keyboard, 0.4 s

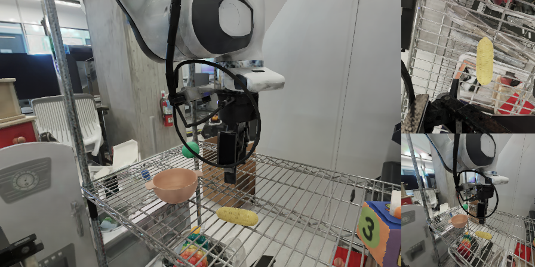R 64 208 409, -1 100 0, 38 1 93, 88. Camera 326, -1 28 96, 100 4 0

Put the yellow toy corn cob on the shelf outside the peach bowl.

> f1
